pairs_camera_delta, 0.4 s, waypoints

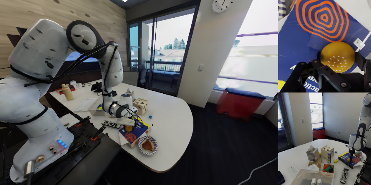R -92 329 709, 1 91 42, -99 -6 15, 73. Camera 660, -1 -90 -44

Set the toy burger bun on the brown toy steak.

position x=-9 y=-16 z=-9 rotation rx=+0.9 ry=+1.1 rz=+0.4 grip=-40
